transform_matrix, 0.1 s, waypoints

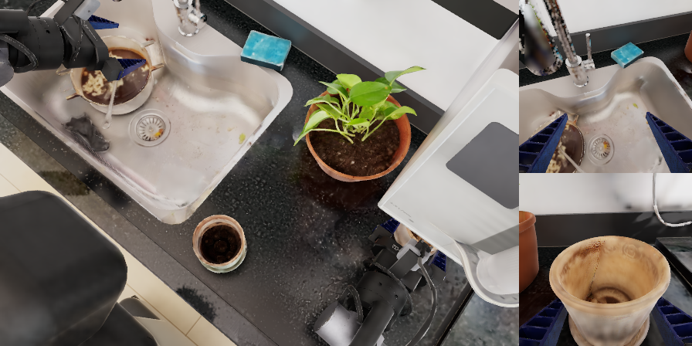R 541 -360 43, 98 0 -19, 1 -100 0, 91. L 440 319 183, 78 -22 -59, -27 -96 1, 103. Camera 174 -227 971, 26 21 -94, 62 -78 0
right matrix: 0.187 0.006 0.982 0.541 0.004 -1.000 0.005 -0.360 0.982 0.003 -0.187 0.043; gripper: 0.091
left matrix: 0.567 -0.267 0.779 0.440 -0.148 -0.964 -0.223 0.319 0.810 0.011 -0.586 0.183; gripper: 0.103

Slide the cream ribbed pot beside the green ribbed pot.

right matrix: 0.195 0.009 0.981 0.514 0.001 -1.000 0.009 -0.353 0.981 0.000 -0.195 0.052; gripper: 0.051
